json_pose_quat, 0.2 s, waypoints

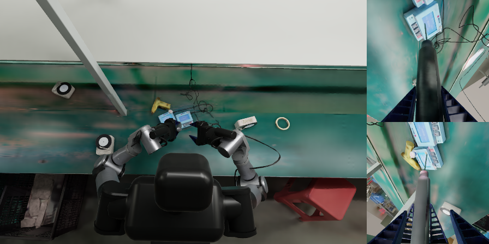R 361 -66 272, 44 54 -72, -85 -1 -53, 62. L 390 3 248, 48 -41 -77, 86 7 50, 35. Camera 45 -18 1282, 34 -1 -94, 2 -100 1
{"right": {"position": [0.361, -0.066, 0.272], "rotation": [0.374, -0.711, 0.596, 0.005], "gripper": 0.062}, "left": {"position": [0.390, 0.003, 0.248], "rotation": [0.334, 0.680, 0.652, 0.035], "gripper": 0.035}}

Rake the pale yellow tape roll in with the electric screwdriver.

{"right": {"position": [0.356, -0.049, 0.279], "rotation": [0.370, -0.708, 0.601, 0.021], "gripper": 0.061}, "left": {"position": [0.379, -0.006, 0.244], "rotation": [0.334, 0.703, 0.627, 0.033], "gripper": 0.000}}
